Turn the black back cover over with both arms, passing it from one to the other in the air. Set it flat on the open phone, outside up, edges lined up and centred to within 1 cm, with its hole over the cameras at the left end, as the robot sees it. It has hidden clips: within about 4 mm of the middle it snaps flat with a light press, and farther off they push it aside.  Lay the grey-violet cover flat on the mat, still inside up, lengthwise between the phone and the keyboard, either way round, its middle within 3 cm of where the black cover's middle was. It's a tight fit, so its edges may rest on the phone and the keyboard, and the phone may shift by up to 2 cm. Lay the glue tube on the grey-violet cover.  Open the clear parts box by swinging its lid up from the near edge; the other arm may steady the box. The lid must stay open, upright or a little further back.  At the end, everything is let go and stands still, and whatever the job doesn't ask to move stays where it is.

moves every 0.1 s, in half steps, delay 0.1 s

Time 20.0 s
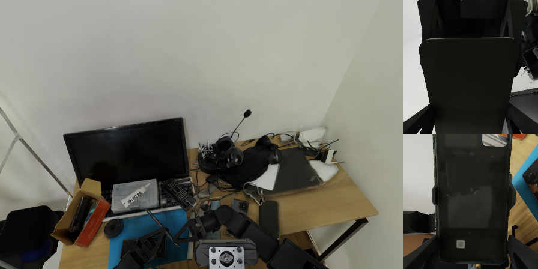C546 R475697322410514459497592538069e584695298 L469693330571474566499593538070e413693227

L497502499498500501489
L497500499
hold
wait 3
R501500502500500500519
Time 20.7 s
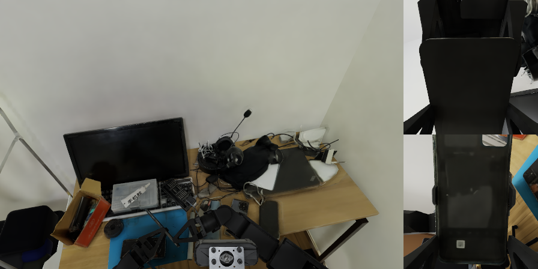C546 R475697321410514459497592538069e584695298 L469693330571474565499593538070e413693227

R501500502500500500519
R501500502500500500515
hold
hold
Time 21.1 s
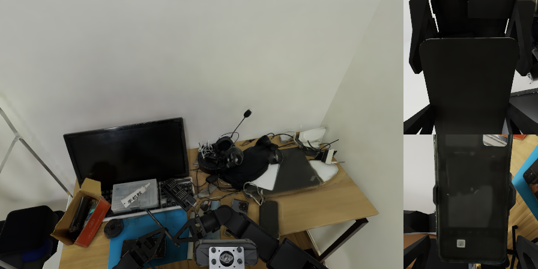C546 R475697322410514459497592538087e584695298 L468693330571474566499593537070e413692227

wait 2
R522494520 L496506497490494503490
R543488541499502498500 L490514499478490505490
R549488553503504496500 L489508492479492507490
R552492554507512487500 L487504493477490508490
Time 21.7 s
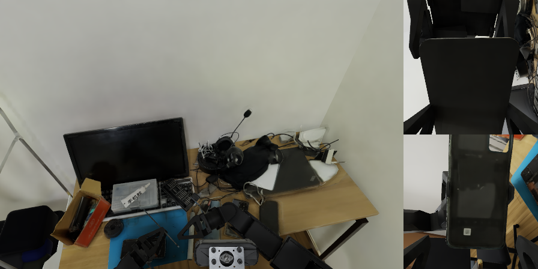C546 R480696325410513459497593537087e587694298 L467696330568483571497596526070e412691224

R555500547506520478500 L485508497473486508490
R543496525508514485500 L493500492485492506490
R530492513510514485500 L493498495483494507490
R522498511511520478500 L484510500471488509490
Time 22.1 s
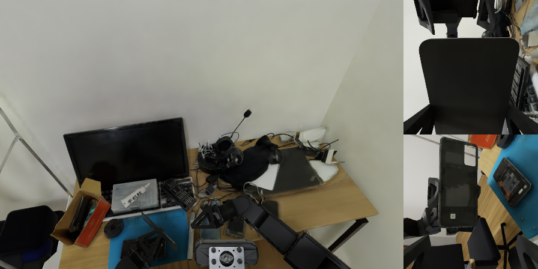C546 R491699334408527471515592537087e597690298 L465699329563500578491599508070e410687219

R532500505512522475500 L483506493469486510490
R536506503512524475500 L485502494470486507490
R530506500510522476500 L486502496470486507490
R528508494505522477500 L485502497471486509490
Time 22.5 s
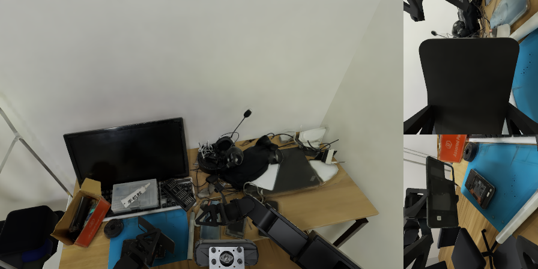C546 R498702339412546491540584537087e603687297 L461704328553525581484597480070e407685218

R528512494507522476500e515502481 L487500498471488509490
R527514490507520476500e509504484 L487498500473488508490
R524512489505522477500 L485492510475486509490
R528512494506522474500 L484494513474486507490
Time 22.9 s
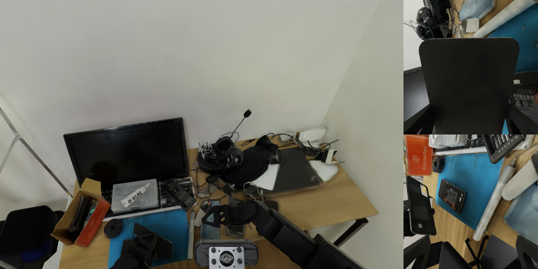C546 R506706342423563511563572530087e606686294 L458710325542551575481586452070e406685220

R524514489505520475500 L487492514474486507490
R520514491507520476500 L484496513475484509490
R519512494507520476500 L492494515475484504490
R519510497506518474500 L493500513472484504490
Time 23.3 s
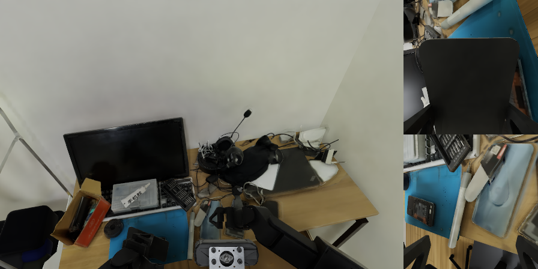C546 R514711343442577527581556516087e606686295 L453713323530572562480569430070e408691230

R517506502509518475500 L490500519476482506490
R515504506510518476500 L492504515475482504490
R512508501505518477500 L488512516471482505490
R511510503507518476500 L449534512461476516490e425466568
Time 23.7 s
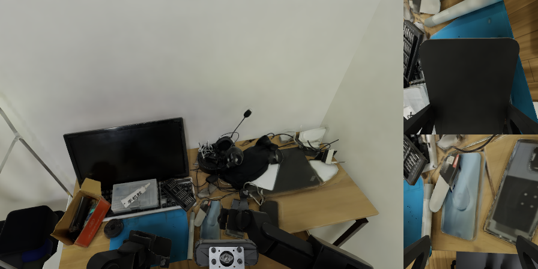C546 R523716345466585539593537501087e604684300 L455713323523583550486554417070e414697241

R512510509509518475500e461496542 L447544511453476514490e393438580
R515520506505520472500 L454554504452482517490
R513534502503522471500 L469550497458488514490
R507530510506518474500 L480540502465488512490e447450570
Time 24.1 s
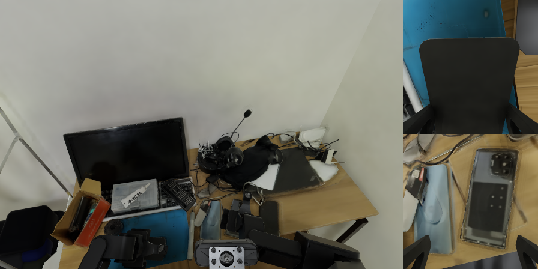C546 R530718347491587549597518485087e597684306 L448720323510596527496527404070e398687254

R497542495496514484500 L487526505479492507490e455454556
R499552482493510488500 L476516506487496509490
R499534494499510489500 L489512506487494505490
R494528494500508491500e471532472 L498512505488496502490e479470541
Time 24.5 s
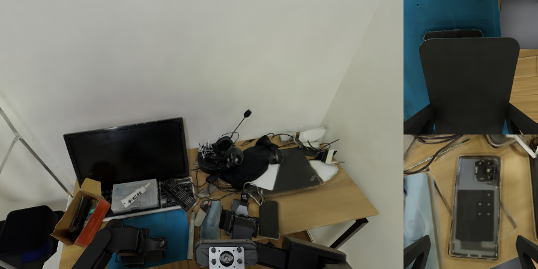C546 R532722349507586551597507476087e591688305 L446725322505599512501512401070e391681262

R489530492497506495500e471532468 L490508510491496505490e474462539
R494528489498508496500 L480506509493498508490
R494522494500506496500 L490508507493496504490
R493520495500504496500e472530465 L497508506492496502490e485472531
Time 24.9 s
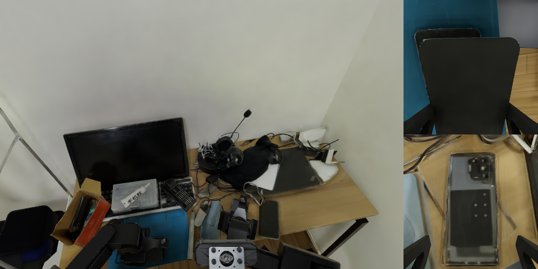C546 R532727349513585551596502471087e587693300 L445727321503600506503506400070e388676268

R492520493499504494500e470536453 L495508507494496501490e480464538
R490522481494506501500 L485500510
R490512490 L490500507
R495502498 L498500508
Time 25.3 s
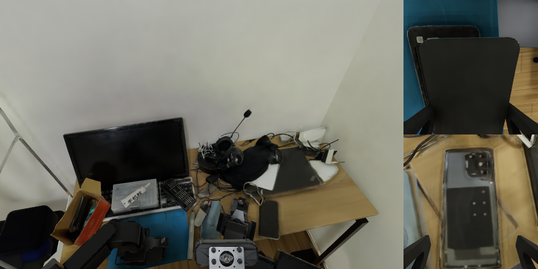C546 R532729348517584551595499468087e583697295 L444728321502600502504502400070e385672272

R494502497 L500498509
R494502497 L498498508
R494502497 L499498507
R494502497 L498500505
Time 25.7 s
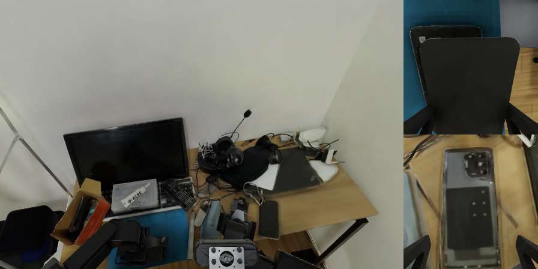C546 R532729348517585550595500468087e583697295 L444728322502600502504502400070e385672272

R494502497
R495502496
R498502496
hold
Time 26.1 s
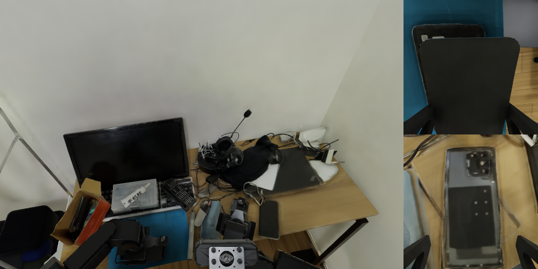C546 R531729348517585550595500468087e583697295 L444728322502600502505502400070e385672273

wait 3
R498514501502496499500 L503508510
R498530501502492499500 L507514521
R500532496499494498500e491524450 L506518528e503490539
R504528495e486528444 L515520528e501486545
R502518495 L500512516
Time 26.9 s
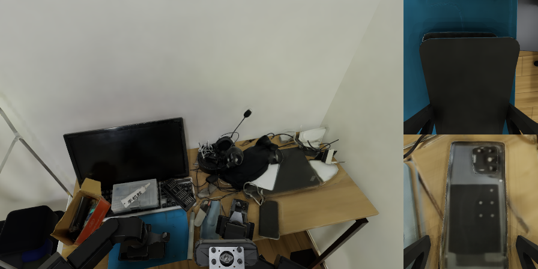C546 R531734348515584552596499473087e582699291 L446730326504600502505501400070e386671276

R503514501 L491506505
R506512506 L493502499e490478515
R503512501e490512473 L494502501e490478515
R500508496e489510476 L487498500
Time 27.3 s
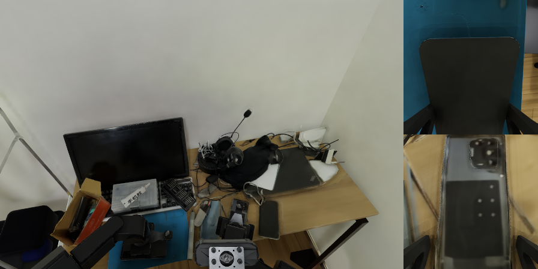C546 R531736349515584552596500472087e581702286 L447731327504600501505501400070e386670280

R502506495 L494506501
R501506497 L499512498
R501506497 L502516495
R501506497 L499520494e494486515
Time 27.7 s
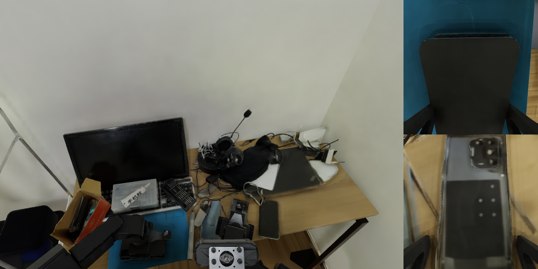C546 R531737349515584552596500471087e579703283 L445732328502600503504503400070e385668281

R501506497e492508481 L501522493e495484516
R501506497e490508478 L496520493
R502506495 L490512499
R503504496 L490508499
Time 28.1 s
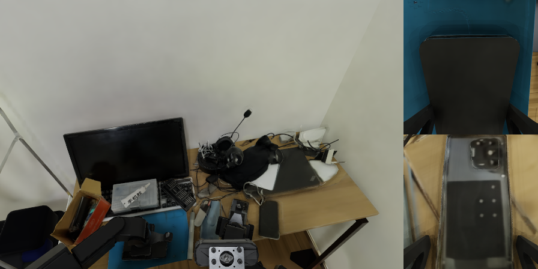C546 R531737349515584552596500471087e578704282 L447734328504600502504502400070e385667283

R504504498 L490508499
R502504499 L490508499
R501504497 L490508499
R503504496 L490508499
R504504498 L492508498
R504504498 L490508499
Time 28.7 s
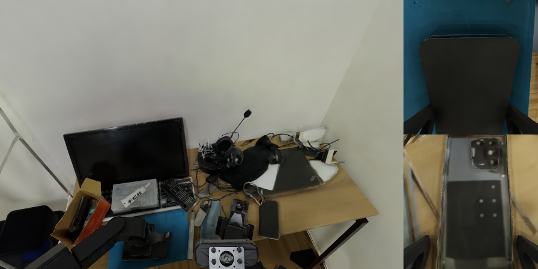C546 R531737349515584552596500472087e578704282 L447734328504600502504502400070e385667283

R503504496 L492508498
R503504496 L492508498
R503504496 L492508498
R501504497 L492508498
R501504497 L492508498
R503504496 L495502498
R503504496 L500498500500500500490
R503504496
R503504496
R503504496 L502498499500500500515
R503504496 L500498500500500500515
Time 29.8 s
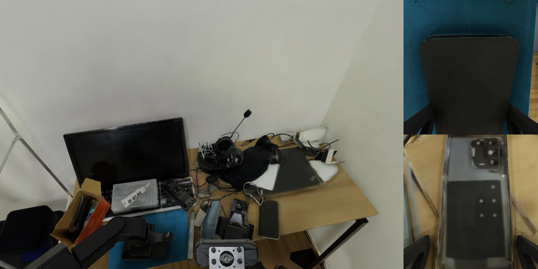C546 R531737349515584552596500472087e578704282 L447734328503600502504502400071e385667283

R503504496 L500498500500500500512
R503504496
R503504496
R503504496
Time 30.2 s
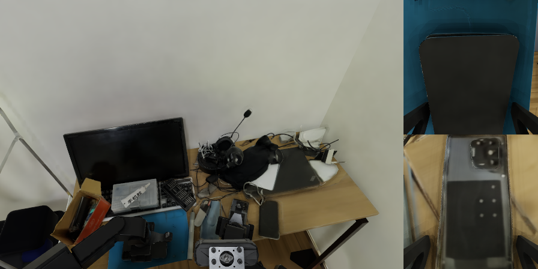C546 R531737349515584552596500472087e578704282 L447734328503600502504502400083e385667283

R503504496
R503504496 L500482500
R503504496 L499464498
R503504496 L490466503498502501500e484462518
R503504496 L482478505497502504500e485460522
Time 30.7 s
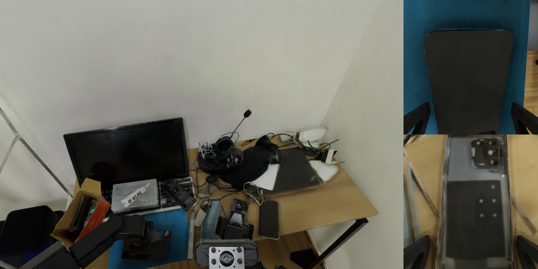C546 R531737349515584552596500472087e578704282 L446731328503600501505501400083e384665284

R501504497 L481490503498502505500
R501504497 L495500496498500501463
R503504496 L503502494497500499463
R503504496 L503502496497500499477
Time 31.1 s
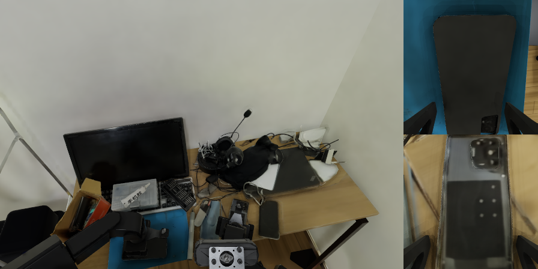C546 R531737349515584552596500472087e578704282 L443728329500600501504501400070e382660286

R503504496 L503502496
R503504496 L504502498
R503504496 L504500498
R503504496 L504500498
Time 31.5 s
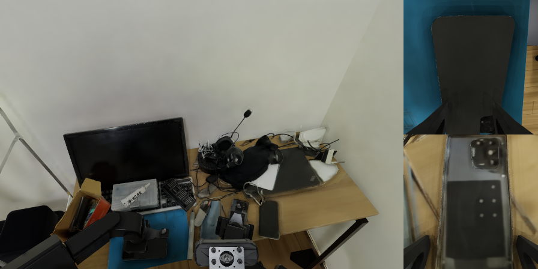C546 R531737349515584552596500472087e578704282 L444728328501600501504501400045e382660286

R503504496
R503504496 L504510498
R503504496 L502518499
R503504496 L499518498e500494509
R501504497 L499518498e499492512
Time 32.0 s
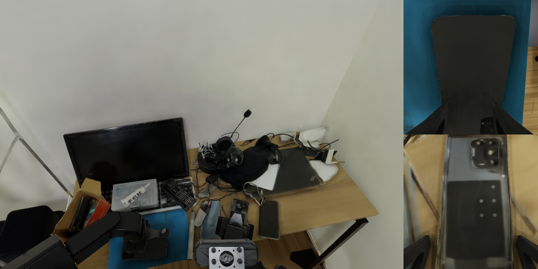C546 R531737349515584552596500472087e578704282 L444730328501600500505500400045e382660286

R501504497 L496514502
R503504496 L495514507
R503504496 L494514506
R503504496 L490516503
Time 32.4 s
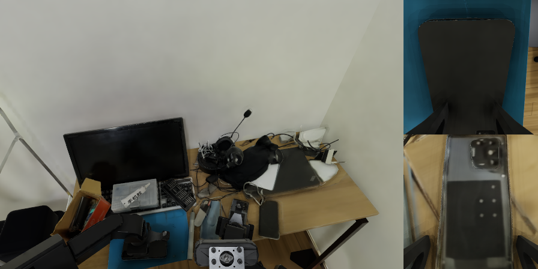C546 R531737349515584552596500472087e578704282 L444732328502600500504499400045e382660288

R503504496 L489514501
R503504496 L489510501
R503504496 L495506498
R503504496 L499506498
